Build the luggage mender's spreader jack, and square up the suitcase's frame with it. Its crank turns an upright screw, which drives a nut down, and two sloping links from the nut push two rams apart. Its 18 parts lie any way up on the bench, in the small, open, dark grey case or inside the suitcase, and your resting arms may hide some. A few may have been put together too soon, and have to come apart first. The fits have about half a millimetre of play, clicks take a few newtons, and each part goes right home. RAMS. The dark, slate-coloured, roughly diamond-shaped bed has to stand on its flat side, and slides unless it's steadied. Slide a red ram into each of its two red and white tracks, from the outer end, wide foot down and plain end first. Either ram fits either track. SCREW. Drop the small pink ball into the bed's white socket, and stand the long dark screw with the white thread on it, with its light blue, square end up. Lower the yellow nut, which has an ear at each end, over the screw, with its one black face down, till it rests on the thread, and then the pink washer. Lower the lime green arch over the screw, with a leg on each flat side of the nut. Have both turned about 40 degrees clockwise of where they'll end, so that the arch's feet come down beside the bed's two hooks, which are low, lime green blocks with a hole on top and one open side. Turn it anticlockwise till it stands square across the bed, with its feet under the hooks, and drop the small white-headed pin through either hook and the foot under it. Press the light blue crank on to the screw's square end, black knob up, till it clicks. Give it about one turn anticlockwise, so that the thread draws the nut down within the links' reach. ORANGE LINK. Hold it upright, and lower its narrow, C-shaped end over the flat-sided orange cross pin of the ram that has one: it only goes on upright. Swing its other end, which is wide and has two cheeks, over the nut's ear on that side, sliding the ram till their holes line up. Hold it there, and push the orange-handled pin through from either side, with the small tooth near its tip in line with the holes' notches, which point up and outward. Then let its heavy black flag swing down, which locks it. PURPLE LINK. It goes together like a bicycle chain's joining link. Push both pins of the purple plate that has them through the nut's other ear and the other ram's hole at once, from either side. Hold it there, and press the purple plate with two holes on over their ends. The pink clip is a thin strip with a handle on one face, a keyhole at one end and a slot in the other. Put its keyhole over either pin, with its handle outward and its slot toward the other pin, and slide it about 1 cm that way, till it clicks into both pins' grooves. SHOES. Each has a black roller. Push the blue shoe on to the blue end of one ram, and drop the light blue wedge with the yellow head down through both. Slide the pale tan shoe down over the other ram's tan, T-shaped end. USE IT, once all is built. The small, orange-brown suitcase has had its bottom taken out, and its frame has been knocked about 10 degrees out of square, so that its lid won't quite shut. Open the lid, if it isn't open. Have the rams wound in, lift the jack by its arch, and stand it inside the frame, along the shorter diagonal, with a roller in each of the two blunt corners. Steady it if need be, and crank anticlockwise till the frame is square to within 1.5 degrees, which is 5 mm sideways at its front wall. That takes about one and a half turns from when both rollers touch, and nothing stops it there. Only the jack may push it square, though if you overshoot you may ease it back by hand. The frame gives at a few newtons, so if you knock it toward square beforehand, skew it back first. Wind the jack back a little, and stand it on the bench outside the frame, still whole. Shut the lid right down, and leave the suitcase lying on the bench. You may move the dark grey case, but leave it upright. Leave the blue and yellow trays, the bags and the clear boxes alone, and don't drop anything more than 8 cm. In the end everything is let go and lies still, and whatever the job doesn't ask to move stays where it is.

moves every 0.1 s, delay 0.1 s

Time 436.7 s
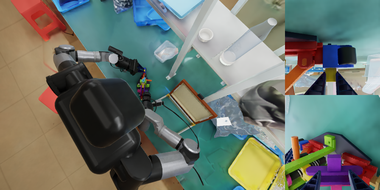C576 R506738312509569571496572431041e552664219 L504744358577564494508500600016e394668345

L498502499
L498502500
L498502500
L498502499
L498502499
L498502499
L498502499
L498502500
L498502499
L498502499
L498502499
L498502499
L498502499
L498502500
R507499497499501500500e501499495 L498502499
R523496489497505500500e504496481 L498502499
R544491477495510500500e507492463 L498502499
R559487464493513499500e507487449 L498502499
R565482453492513498500e505480441 L498502499
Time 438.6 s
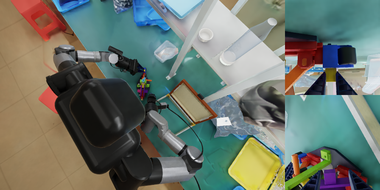C576 R522735302517575564488566426041e553660207 L504744359577564494508500600016e394668345

R562478446491510497500e501473439 L498502499
R555476444491507496500e497469443 L498502499
R543476448492505495500e495468452 L498502499
R530480458493502495500e494472465 L498502499
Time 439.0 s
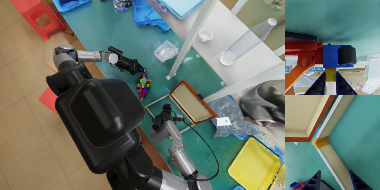C576 R545727280528581551483557419041e553650186 L504744359577564494508500600016e394668345

R515487474495500497500e495482479 L498502499
R506494490e498493492 L498502499
R501498498 L498502499
L498502499
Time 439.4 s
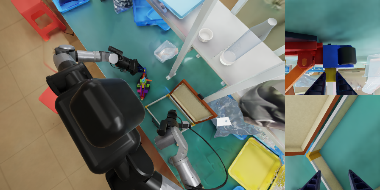C576 R549724273530583548484554417041e552645179 L504744359577564494508500600016e394668345

L498502499
L498502499
L499502499
L499502499
L498502499
L498502499
L499502499
L499502499
L498502499
L498502499
L499502499
R509508486496502498500e498500496 L499502499
R530528450484506496500e493500489 L498502499
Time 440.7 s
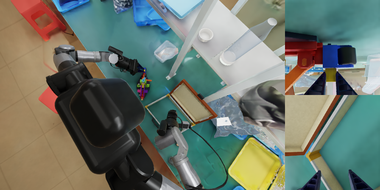C576 R550724271531583546484552416041e551644178 L504744359577564494508500600016e394668345

R549546405470510494500e489499481 L498502499
R550547376462512495500e486498478 L499502499
R535535376464511498500e487497480 L499502499
R519519413476507500500e491497487 L498502499
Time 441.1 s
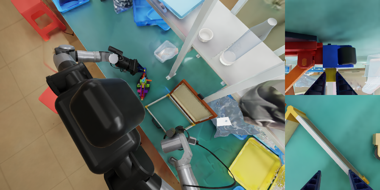C576 R567741227540592498474509404041e547644172 L504744359577564494508500600016e394668345

R507507463490503501500e496499495 L498502499
R502501493 L499502499
L499502499
L498502499
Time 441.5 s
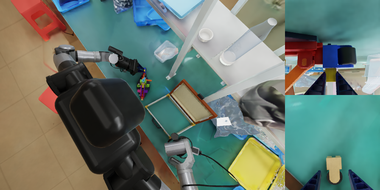C576 R569743218539592490472501404041e546643169 L504744359577564494508500600016e394668345

L498502499
L499502499
L499502499
L498502499
L498502499
L499502499
L499502499
L498502499
L498502499
L499501499
R500505500 L499502499
R501509500 L499502499
R501511501500499500500 L498501499
